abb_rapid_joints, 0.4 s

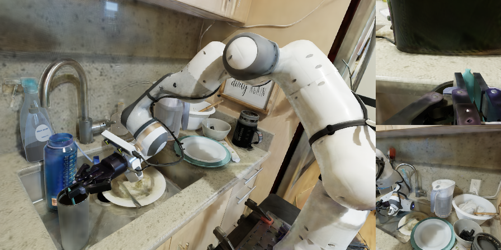R joints -1 50 16 -104 80 107 28, 525 381 205, -17 98 -12, 98 17 0, 13. Camera 39 533 652, 58 -71 -40, -71 -68 17
MoveAbsJ [-1.3,49.7,16.1,-104.4,80.3,107.5,28.4], vmax, fine, tool0;
g_MoveTo 13.5;

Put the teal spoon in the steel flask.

MoveAbsJ [-1.3,49.1,16.1,-105.0,80.4,107.5,28.4], vmax, fine, tool0;
g_MoveTo 0.0;
